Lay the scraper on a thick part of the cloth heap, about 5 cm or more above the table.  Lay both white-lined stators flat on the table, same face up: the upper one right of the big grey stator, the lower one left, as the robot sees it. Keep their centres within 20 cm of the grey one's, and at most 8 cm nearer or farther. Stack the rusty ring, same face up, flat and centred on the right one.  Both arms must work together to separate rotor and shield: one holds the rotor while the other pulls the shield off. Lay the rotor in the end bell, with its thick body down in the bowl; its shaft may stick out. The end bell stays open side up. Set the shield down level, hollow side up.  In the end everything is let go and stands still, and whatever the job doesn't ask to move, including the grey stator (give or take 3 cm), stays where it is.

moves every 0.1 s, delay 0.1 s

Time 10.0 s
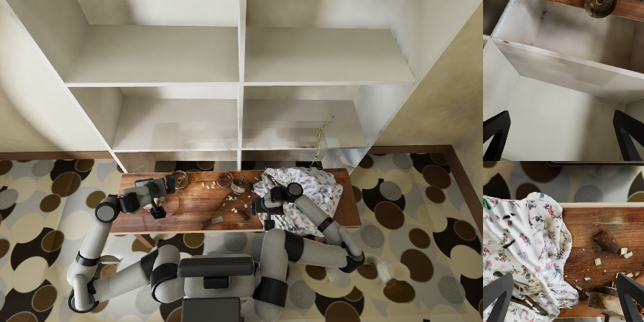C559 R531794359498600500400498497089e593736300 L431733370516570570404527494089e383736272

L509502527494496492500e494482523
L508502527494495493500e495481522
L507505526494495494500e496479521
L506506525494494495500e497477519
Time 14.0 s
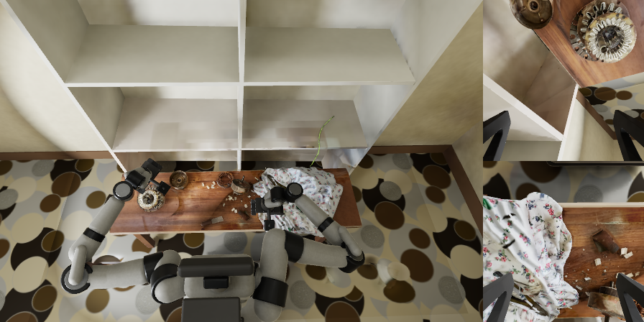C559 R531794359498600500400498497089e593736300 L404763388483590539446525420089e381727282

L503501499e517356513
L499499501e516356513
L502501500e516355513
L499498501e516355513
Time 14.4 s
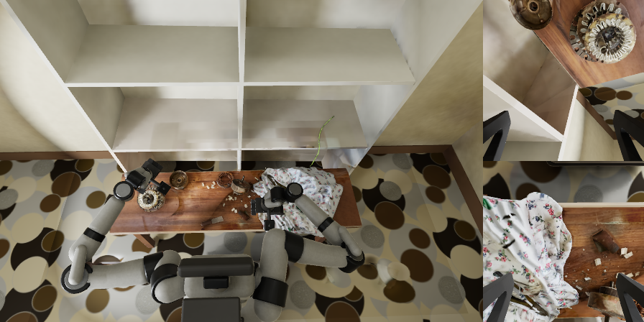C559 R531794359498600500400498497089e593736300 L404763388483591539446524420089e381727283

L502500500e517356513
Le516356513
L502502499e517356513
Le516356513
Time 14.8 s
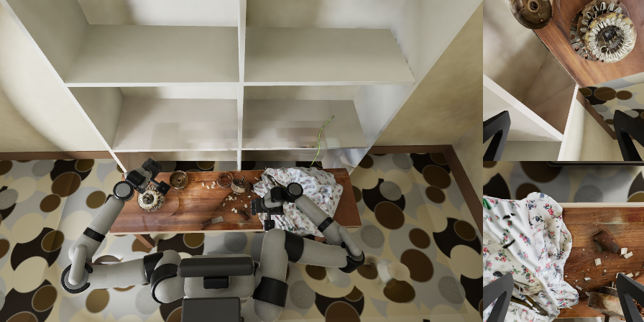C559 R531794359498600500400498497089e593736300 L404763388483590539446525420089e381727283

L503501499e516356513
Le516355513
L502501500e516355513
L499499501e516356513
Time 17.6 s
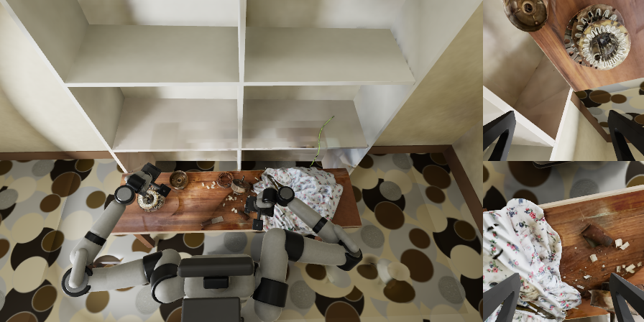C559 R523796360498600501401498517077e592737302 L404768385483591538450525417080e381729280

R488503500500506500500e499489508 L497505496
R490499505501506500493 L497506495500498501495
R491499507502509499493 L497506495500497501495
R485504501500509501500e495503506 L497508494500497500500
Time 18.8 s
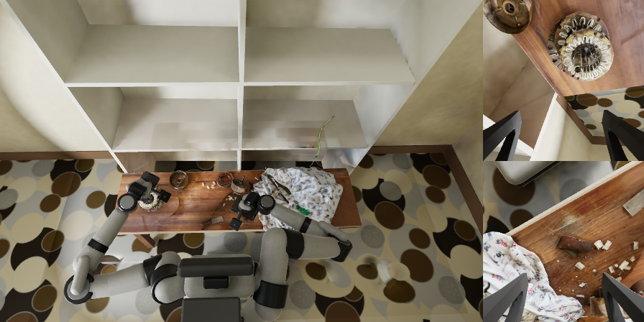C559 R507800359499600501412498547064e586740310 L401776380480592535457524413070e381734275

R488504500500508500493e494495511 L498506495500498500495
R486502505501509500500 L497507495500497500500
R484500507502509500500 L497507495500497500500
R487502502500506500500e492498512 L498505496
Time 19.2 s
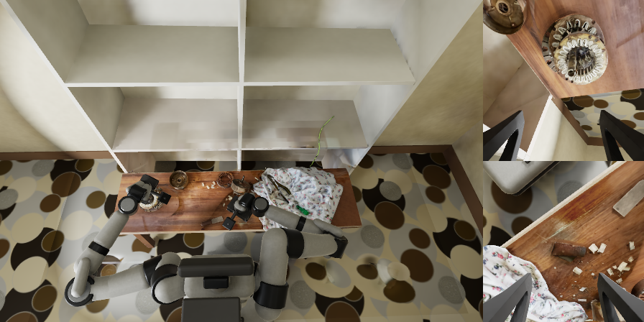C559 R503801360499600501418499557057e583740313 L400778378480592534460524412065e382736274

R487504499499505500492e492493513 L498506495500498500495
R488501505501507500492 L498506495500497500495
R484501506502508501495 L497507495500497500500
R483504501501508500500 L497507495500497500500
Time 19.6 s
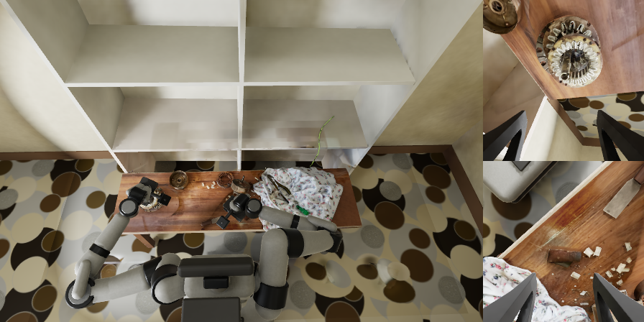C559 R498803360499600500423499564049e579741317 L400780377479592533462524410060e382737272

R487504501500507500500e489493515 L498506496e502509496
R486504499499506500491e489489517 L498506496500498500494e502510496
R487501506501507500491 L498504496500498500494
R483501507502508501495 L496502498501497501500
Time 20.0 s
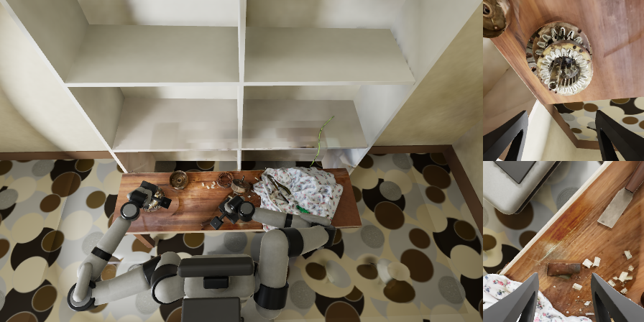C559 R493805359500600499430501572043e575741321 L399784374479593531465523409056e383740271

R483505500500507500500e485498515 L498507495500497500500
R486505499500506500500e486492515 L499507495
R487502504501506500500 L498509494499498500495
R486501507502507501500 L498509495499497500495
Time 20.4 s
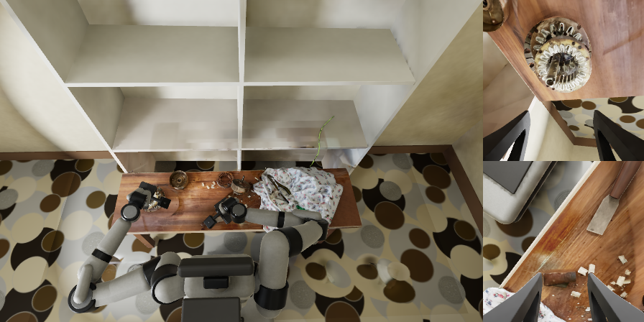C559 R488807359500600499438501578040e569741326 L398785373477592531468523408054e383741269

R484505502500507500500 L498509495
R484507499500506500500e482498514 L499509495499498500500
R486506499500505500500e484493513 L499508496
R487503503501505500500 L499509497500498500500e502508497
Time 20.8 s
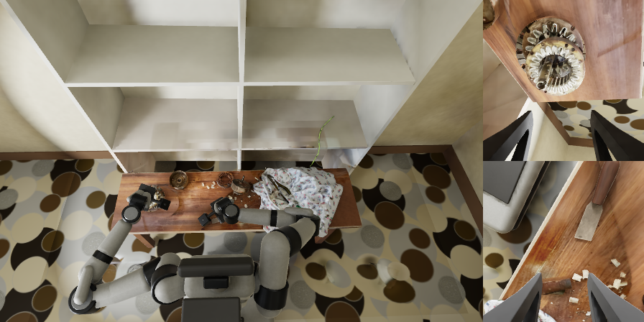C559 R483810359500600499445501584040e563742330 L397788372476593530470522407050e383742269

R486503505501505501500 L498509498e502508497
R484506502500505501500 L498507498500498499500
R485508500500506500500e482502509 L496503501
R485508500500505500500e482500510 L496506500501498500500
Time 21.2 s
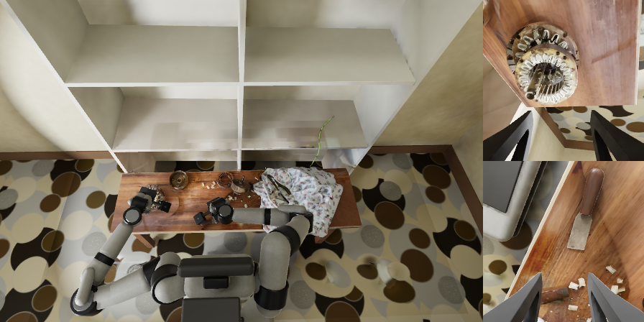C559 R478812360500600499452501588040e558743333 L397792370476593528472521406050e384744267

R485505501501504500500 L496508499
R487504503501505500500 L496509498500497500500
R490503501501503501500 L496507498
R491505499500502501500 L497506500e502506499
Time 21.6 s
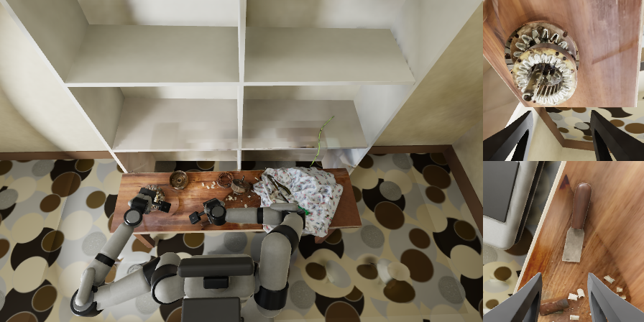C559 R473814360500600499458501591040e551744335 L396794370476593528474522406050e384744267

R492506500500503500500 L497505501e502506500
R491506501e488500505 L497503502
R491504500501502500500e489499505 L497500503
R493503500 L498502502
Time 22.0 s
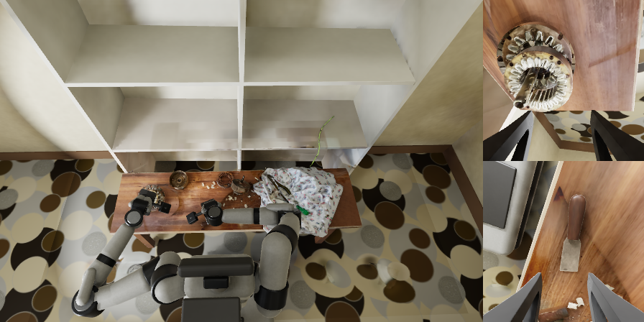C559 R470816360500600499461501592040e548746336 L396797370476593527475521405050e384745267

R493503502501502500500 L498504502
R494504501500502500500 L497504502
R494503501500502500500 L497503502
R494503500 L497503502
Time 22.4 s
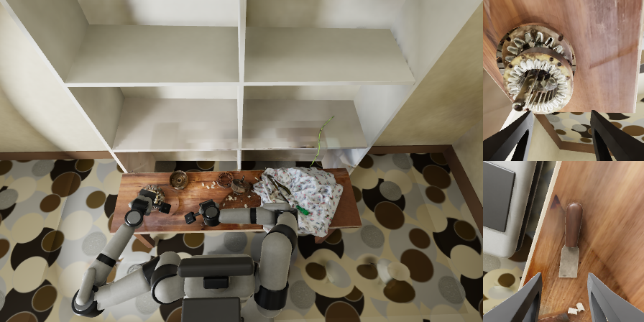C559 R468817360500600499463501593040e545746337 L396798370476593528475522406050e384745267

R494503500501502501500 L497503501e502506500
R495503501 L496503501e502506499
R495503501500502500500 L497501502
R495503501 L499501501
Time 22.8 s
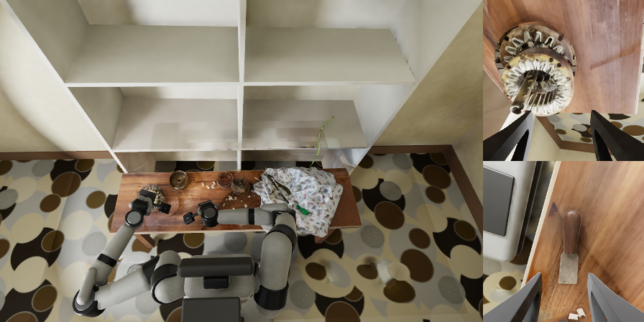C559 R467819360500600499464501593040e544747336 L395799370476593528475522406050e385746267

R494502500500502500500 L498503501
R495503500 L497503501
R495503501501502500500 L497503501
R495503501 L497502502
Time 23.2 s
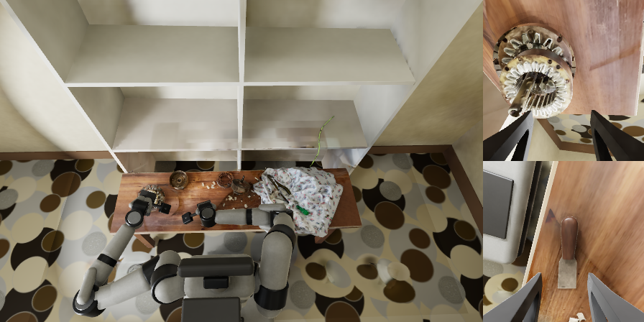C559 R465820360500600499466501594040e542748337 L395800370476593528475522406050e385746267

R496501501 L498503501
R498501501 L497501501
L497500501e502504500
L497500501
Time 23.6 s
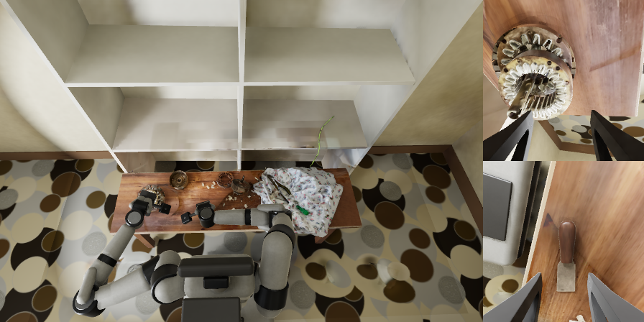C559 R464820360500600499467501594040e540749337 L395801370476593528475522406050e385746268

hold
hold
hold
hold
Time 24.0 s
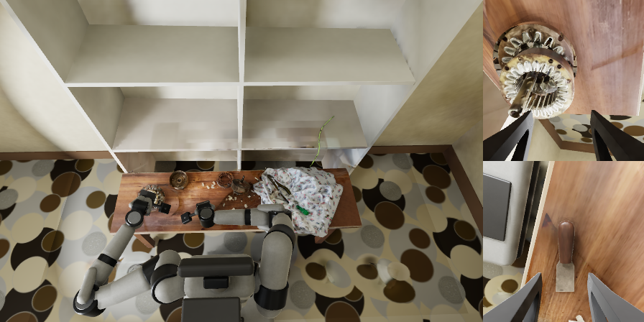C559 R464820360500600499467501594040e540749336 L394800371476593528475522406050e385747268

hold
hold
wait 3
R499505500500501500500 L498505501
R499509500 L496511503500499500500
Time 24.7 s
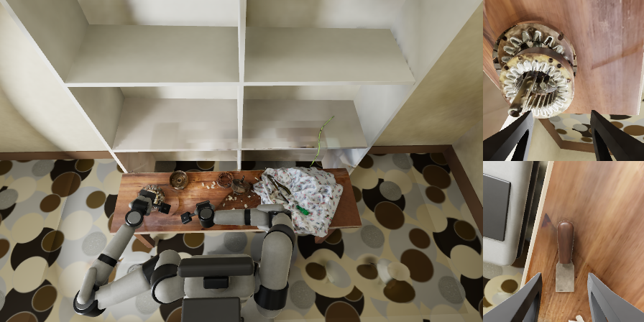C559 R464820360500600500468500595040e540749336 L394801371476593528475522406050e385747268

R498512499 L495514504
R498511500 L495511505
R497511500499500501500 L493510506
R497511500 L493512506
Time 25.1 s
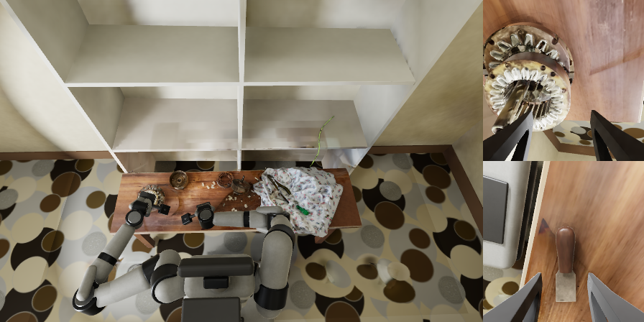C559 R464825360500600499469501595040e539752335 L392806371476593527476521405050e384746270

R497510501 L494511505500499500500
R497509501 L494510506e499500507
R497508501 L495510507e499500507
R498508501500500500500 L495509508
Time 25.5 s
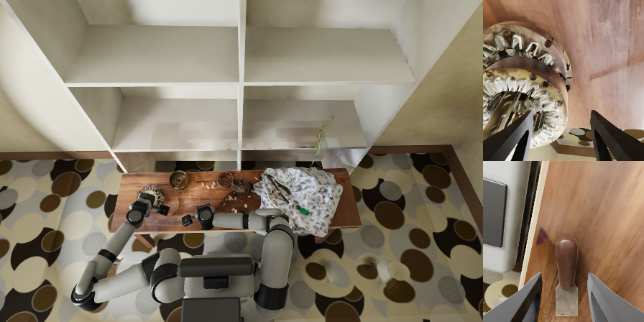C559 R464830360500600499469501595040e538755334 L390812372476594525476519405050e383744273

R498508502 L495509508
R497508502 L494510507
R497506501 L495507507
R498502501500500501460 L497500508502499501460
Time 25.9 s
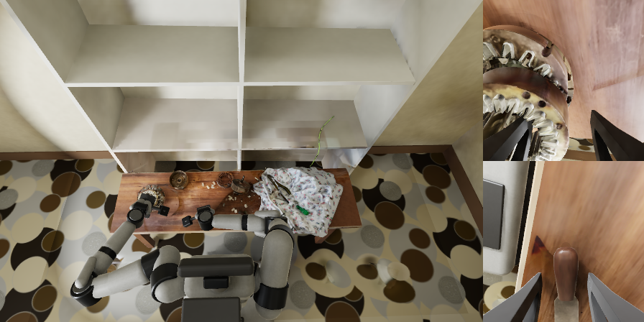C559 R463833360501600499470501595040e537756333 L389818374477594526476520405050e382742276

R498500501500500501461 L499496508502499501460
R499500500500500501474 L499497505501499500464
R499500500500500501483 L499498503501499500474
R499500500500500500483 L499498502501499500474
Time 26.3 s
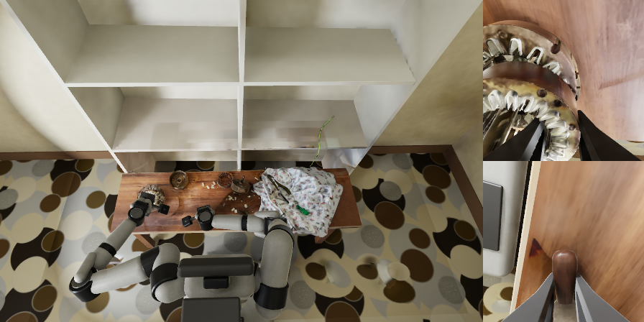C559 R463833360500600500470500595018e537757332 L389817376476593526476521405026e381740279

R500500500499500500483 L499498502501499500475
R500487500 L501488503
R500475500 L503478504
R500464501 L506463502
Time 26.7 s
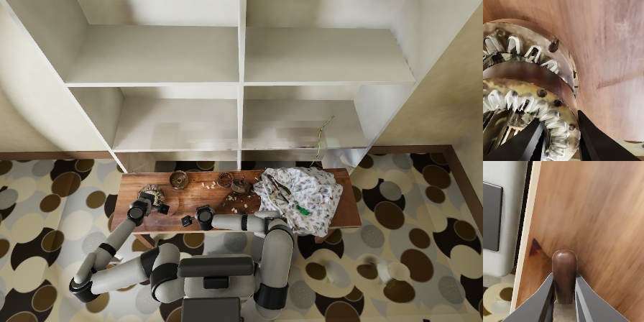C559 R462831360500600500470500595018e537756333 L388817375476594525478520404026e382741278

R502464501 L510454499503502500490
R504464499 L511454494
R504461500 L512460489
R503475500 L509473495
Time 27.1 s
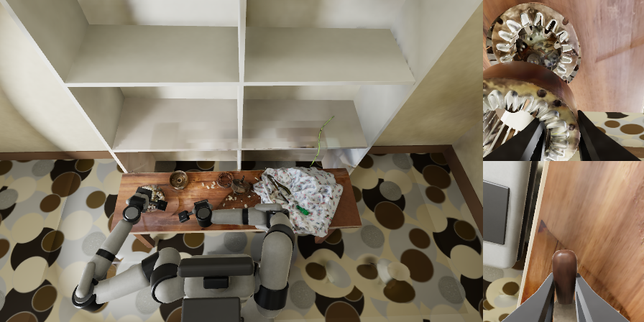C559 R462816361499600500470500595018e538748337 L390801373475594525478519404026e384745271

R504492501 L504485503
R504502498 L502494503
R504502498 L502494503
R503502498 L502493504
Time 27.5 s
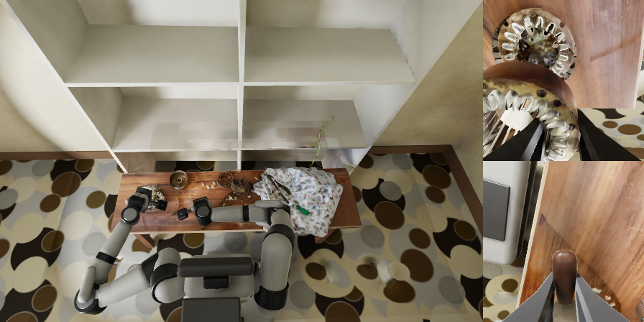C559 R461811361499600501469498595018e539745339 L391797372476594525478520404026e385747269

R503502498 L502493504
R503501499 L501493504
R502501499 L501494504
L501496503
L501497502
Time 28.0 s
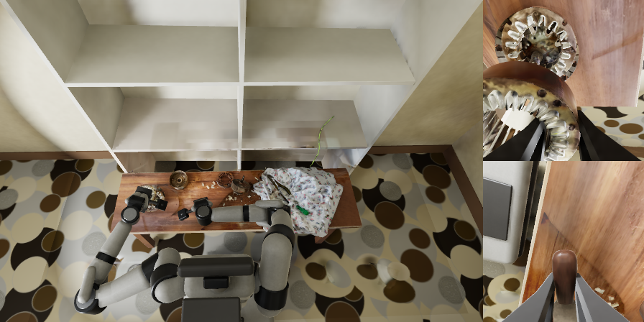C559 R462812361499600500469500595018e539745339 L392796372476593526477521405026e385747269

hold
hold
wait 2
R506498502501498500490 L503500500
R512497504501497500490 L506500500499499500490
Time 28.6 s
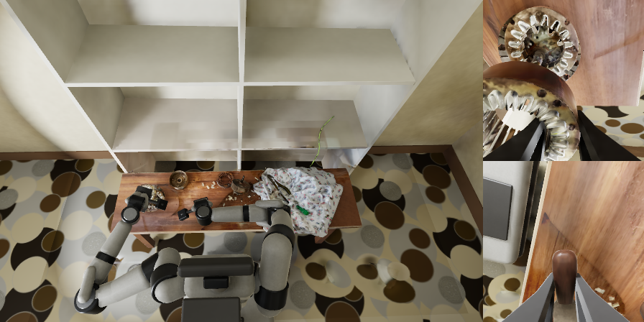C559 R463812361500600500470500595017e540744339 L392795373475593527477521405026e385747269

R515496505501495500490 L508500500499498499490
R513496506501495500490 L507502500498498499490
R512494507502496500490 L508503499498498499490
R513494507502496500490e513486501 L508502498497499499490
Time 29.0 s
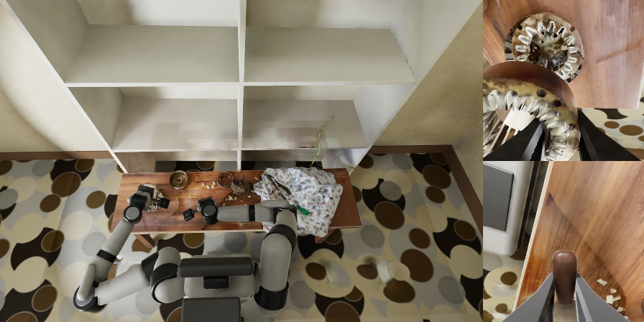C559 R469812362501600500465500594017e545742338 L394795374476593527479522405026e384746271

R513494506501495500490e513486500 L508501498e495487508
R513494509503495500490 L507502499498498499490e495486508
R512495508502495500490 L507502499
R512494508502495500490 L508504498498498499490
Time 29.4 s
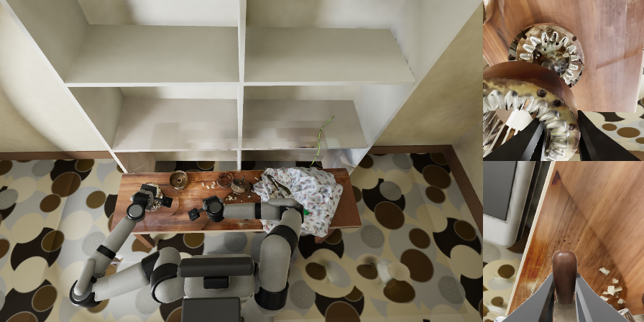C559 R474811363502600499460502592017e550738338 L398794374477594525480520404026e382742274

R512493509503496500490 L508503499
R513493508503496500490 L507501500498499499490
R512494508502495501490 L507501500
R512493509502495501490 L507501500498498499490e497484510
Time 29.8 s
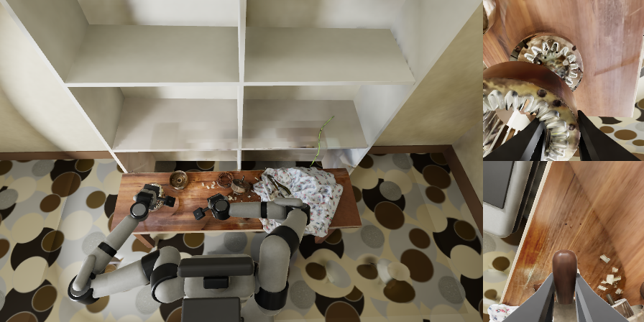C559 R480810365503600501455501589017e555735337 L401795374478595523482519404026e381739277

R512494508503496500490 L507502499e497483511
R512494507503496500490 L506501499499498500490
R507495506502496501490 L503503498
R508495506502496501490 L505505497498499499490
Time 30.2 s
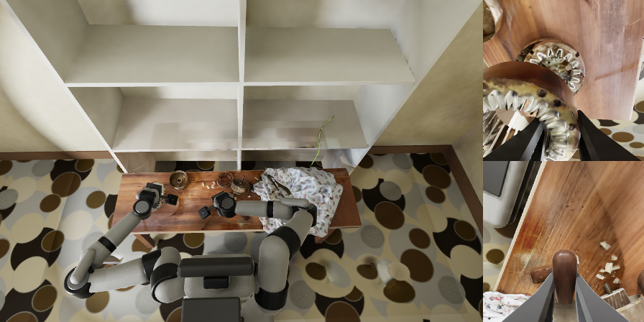C559 R485808367504600502451500587017e560733335 L404794374479595522484519403026e380734280

R509494507502496501490 L505503499498499499490
R512494507502496500490 L506501500498498499490
R512494508502496500490 L506500501
R511493508502495501490 L506501500499498500490
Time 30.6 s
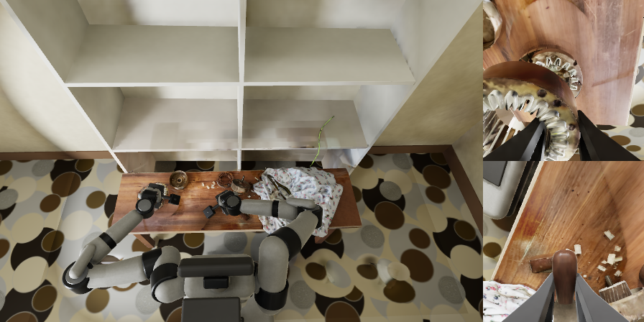C559 R490808368505600503447500585017e564730333 L407795374481596520485517403026e380729284

R511493508503495501490 L506502499
R513493508503495500490 L506502499498498500490
R512494507502495500490 L505501500
R507494507502497501490 L501500500e502498504
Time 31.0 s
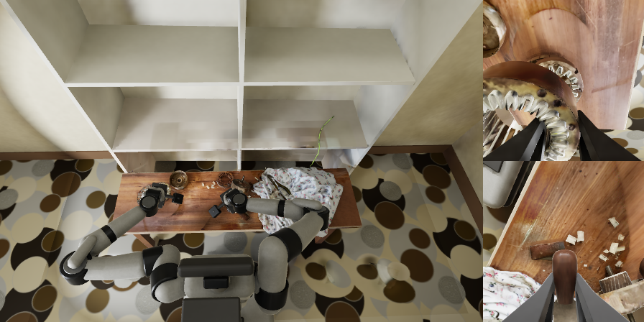C559 R496806370505600504442500581017e568727331 L410795375482597519487516402026e380723289

R507494507502497501490 L501501500499498500490e502504502
R508494506502495501490 L501507497497497499490
R511494507502495501490 L502511493495496498490
R512494508502496501490 L503503500
